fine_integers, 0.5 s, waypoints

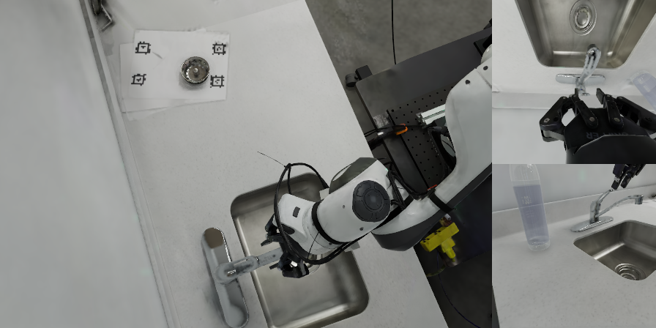R 674 114 172, 45 -2 -89, 3 100 -1, 49. Camera 762 191 1193, -11 -27 -96, -93 38 0
67400,11440,17213,370,26785,-207,4889

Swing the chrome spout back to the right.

61844,8483,13258,-1975,28017,-526,3247
